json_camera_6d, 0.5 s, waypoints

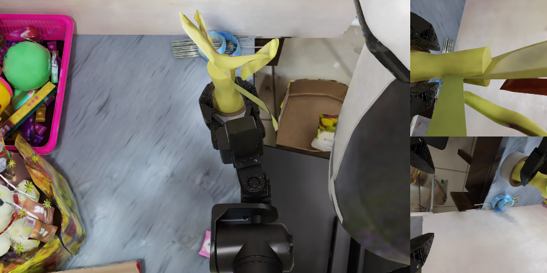R 295 -149 984, -59 -26 77, 8 -96 -27, 92. L 36 -102 992, -19 -81 55, 97 -24 -2, 52. Camera 967, 0 -36 -93
{"right": {"position": [0.295, -0.149, 0.984], "rotation": [-0.804, 0.097, -0.587, 0.078, -0.961, -0.265], "gripper": 0.092}, "left": {"position": [0.036, -0.102, 0.992], "rotation": [-0.143, -0.529, -0.837, 0.971, -0.237, -0.016], "gripper": 0.052}}

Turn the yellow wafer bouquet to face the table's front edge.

{"right": {"position": [0.295, -0.149, 0.984], "rotation": [-0.803, 0.098, -0.588, 0.077, -0.961, -0.266], "gripper": 0.092}, "left": {"position": [0.038, -0.101, 0.990], "rotation": [-0.057, -0.563, -0.824, 0.986, 0.100, -0.136], "gripper": 0.046}}
